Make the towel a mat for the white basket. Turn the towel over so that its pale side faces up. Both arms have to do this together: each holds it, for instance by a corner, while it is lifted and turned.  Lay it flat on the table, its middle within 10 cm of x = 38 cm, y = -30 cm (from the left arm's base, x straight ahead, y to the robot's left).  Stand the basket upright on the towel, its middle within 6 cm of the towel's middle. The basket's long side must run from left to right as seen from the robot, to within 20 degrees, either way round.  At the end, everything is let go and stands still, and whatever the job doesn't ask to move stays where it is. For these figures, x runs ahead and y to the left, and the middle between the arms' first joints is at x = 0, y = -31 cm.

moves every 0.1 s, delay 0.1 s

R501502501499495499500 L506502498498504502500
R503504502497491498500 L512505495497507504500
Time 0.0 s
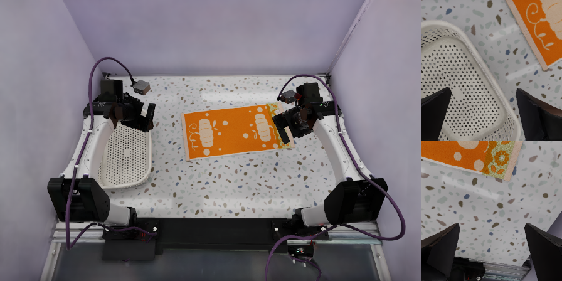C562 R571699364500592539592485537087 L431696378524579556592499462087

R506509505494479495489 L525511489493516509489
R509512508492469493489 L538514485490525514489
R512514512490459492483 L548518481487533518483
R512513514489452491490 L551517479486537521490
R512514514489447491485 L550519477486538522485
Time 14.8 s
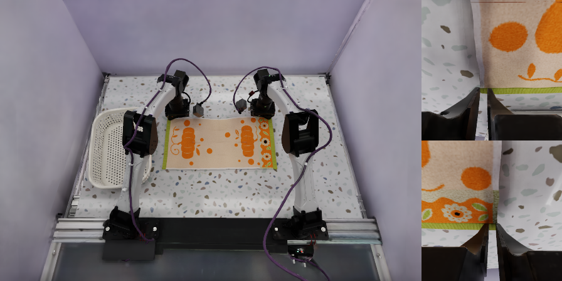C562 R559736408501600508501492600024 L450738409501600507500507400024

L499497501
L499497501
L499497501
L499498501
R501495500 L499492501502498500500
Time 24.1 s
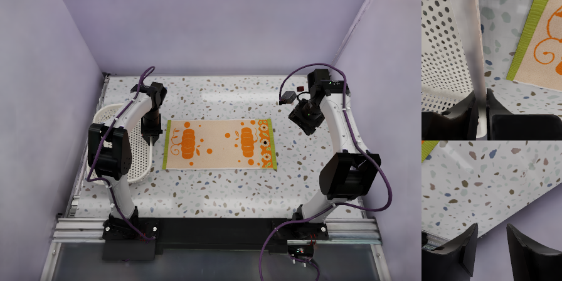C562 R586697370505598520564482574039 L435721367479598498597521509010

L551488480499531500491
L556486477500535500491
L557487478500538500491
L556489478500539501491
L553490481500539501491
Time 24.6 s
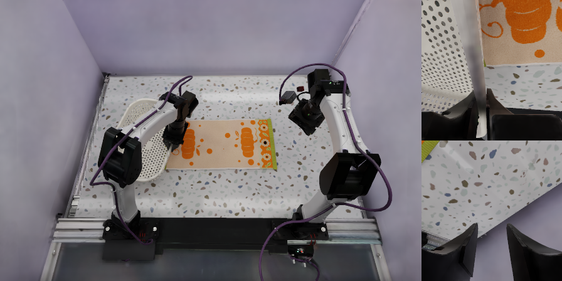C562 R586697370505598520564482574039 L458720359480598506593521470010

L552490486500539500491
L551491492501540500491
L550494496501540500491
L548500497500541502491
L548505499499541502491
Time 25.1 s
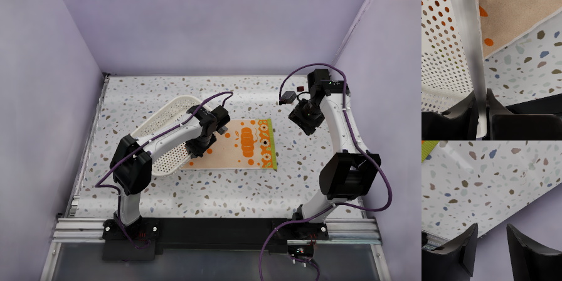C562 R586697370505598520564482574039 L480717351488598516564520426010

L548507504500542502491
L548508507500542500491
L546511511501540499491
L545514513501538498491
L538518513501531498491
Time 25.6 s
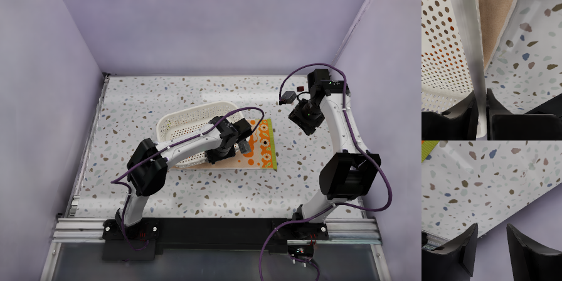C562 R586697370505598520564482575039 L493719350492598518526520405010

L533521513501525497491
L526521511500517497491
L520521509500511496491
L515519506500507496491
L512518503499504497491
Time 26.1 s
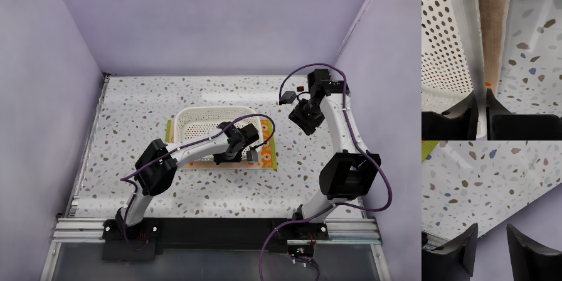C562 R586697370505598520564482575039 L500725353496598521503521402010

L510514502499503497491
L509512501498503498491
L508511500498503498491
L508510500498503498491
L508510500498502498491
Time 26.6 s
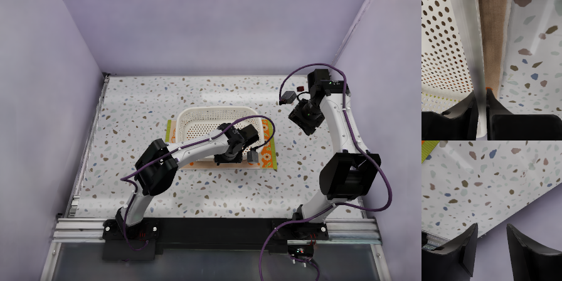C562 R586697370505598520564482575039 L501727354498598522502522402010

L507510500498502499491
L506510499498502499491
L505508499
L503507498
L501506498
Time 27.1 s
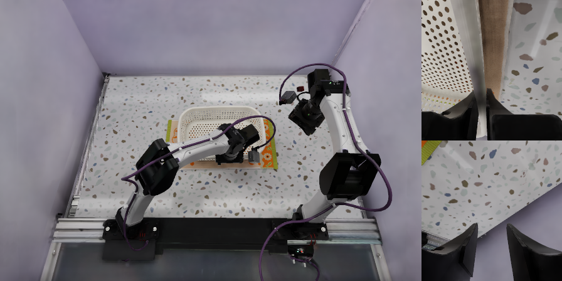C562 R586697370505598520564482575039 L503727354500598522501522402010

L501506498
L501505498
L501505498
L500505498
L500505497
L500505498
L500505497
L500504498
L500504498
L500504497
L500504497498500501536
L500505497498500501536
L500504498498500500531
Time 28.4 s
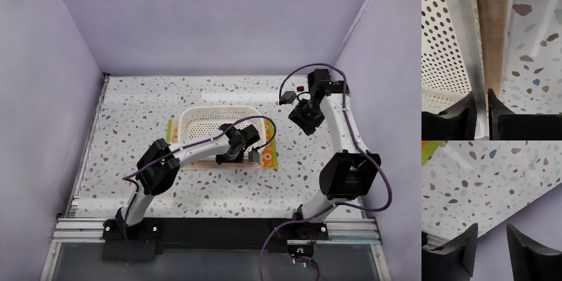C562 R586697370505598520564482575039 L503729354499598521500521402028

L500493500
L501485502502499497500
L500485502503499497500
L500485503503499497500
L501482502503499497500
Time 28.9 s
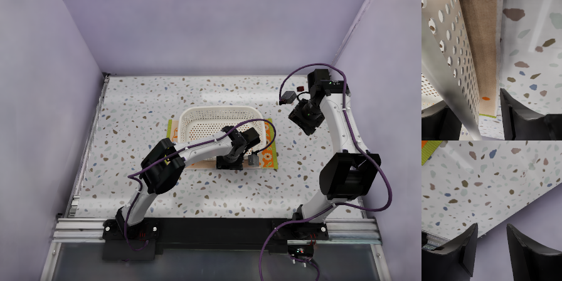C562 R586697370505598520564482575039 L503732353497598518499518402044

L500481500502499498500
L499476497
L499471495
L495462493500497500500
L489455492500495498500
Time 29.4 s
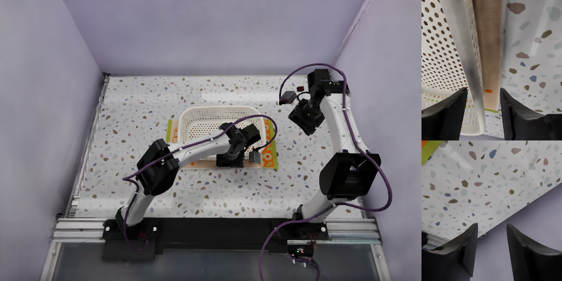C562 R586697370505598520564482575039 L504725353500598520499520402044

L472454492499490496500
L459457493497485494500
L444462494496480492500
L432470497493476492500
L431478497492476492500
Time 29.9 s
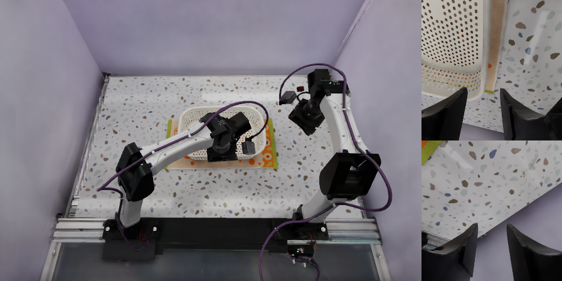C562 R586697370505598520564482575039 L493706351508597522511521403044

L439482497492477492500
L456490495492482494500
L469495494493487495500
L484503494493492498500
L491508493493495500500
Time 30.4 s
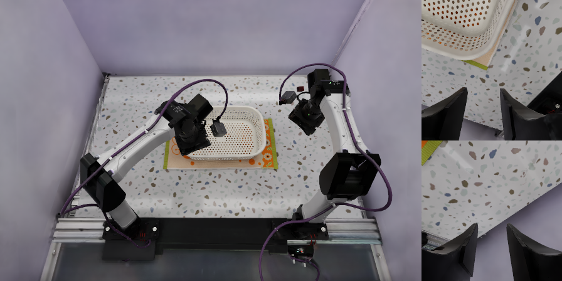C562 R586697370505598520564482575039 L473697351513597521535515408044

L496509495494496501500
L497509497495497501500
L497509498496497501500
L497509498496497502500
L497509498496497502500
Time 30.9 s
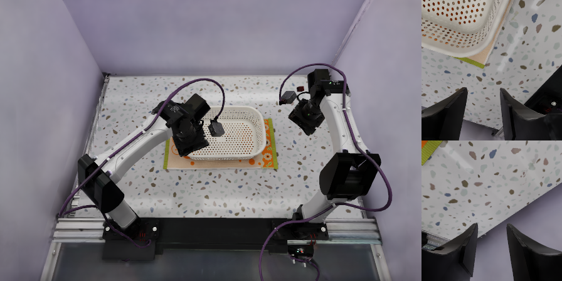C562 R586697370505598520564482575039 L472697350514597518537512408044

L498507499497497501500
L499506500498498501500
L499506500
L500504501
L501503501
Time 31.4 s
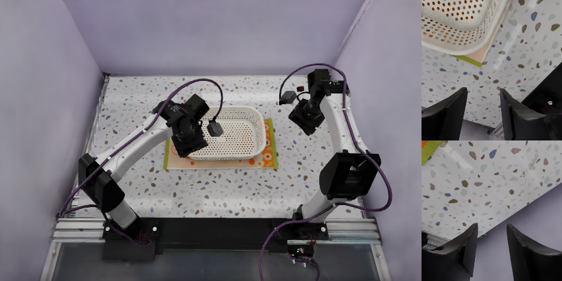C562 R586697370505598520564482575039 L471698350513598516539510409044

hold
hold
hold
hold
hold
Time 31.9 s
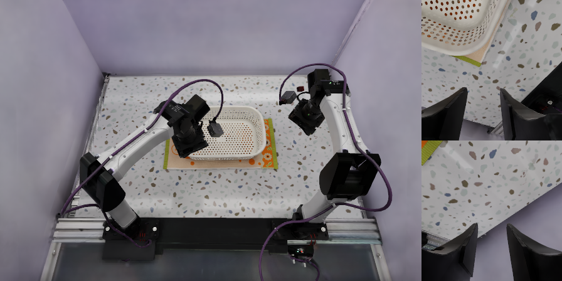C562 R586697370505598520564482575039 L471699350512598516539510408044

hold
hold
hold
hold
hold
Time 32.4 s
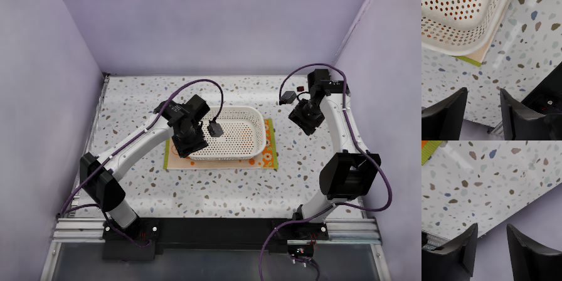C562 R586697370505598520564482575039 L471699350512598516539510408044

hold
hold
hold
hold
hold
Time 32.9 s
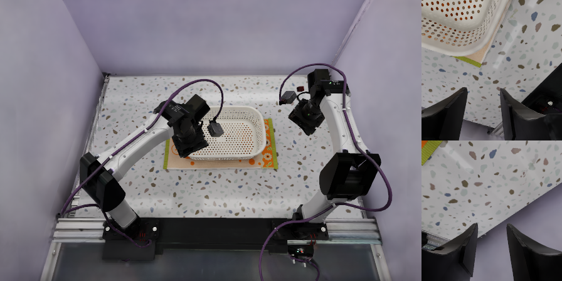C562 R586697370505598520564482575039 L471699350512598516539510408044

done
